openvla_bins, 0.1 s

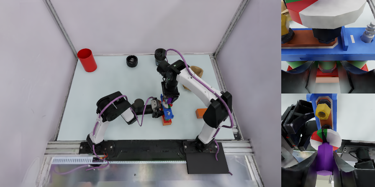R 159 44 871, 0 51 86, 100 -4 3, 26. L 154 103 978, 99 -10 10, 14 86 -49, 36. Camera 969, -2 -51 -86

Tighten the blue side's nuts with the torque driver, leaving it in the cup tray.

128 127 129 128 116 109 37 128 128 128 128 128 128 58
